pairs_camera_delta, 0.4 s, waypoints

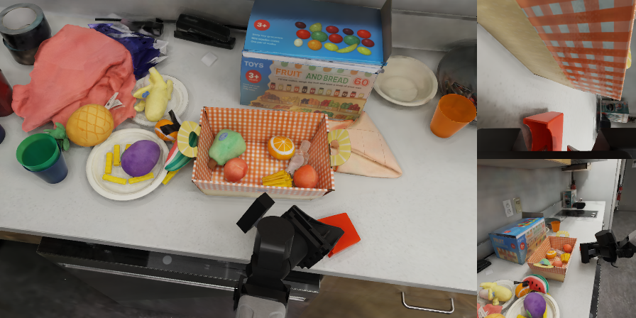R 184 147 762, 63 -38 68, 40 -59 -70, 24. Camera 769, 0 -51 -86

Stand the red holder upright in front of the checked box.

position x=+6 y=-8 z=+7 rotation rx=+0.7 ry=-0.5 rz=-0.2 grip=-1
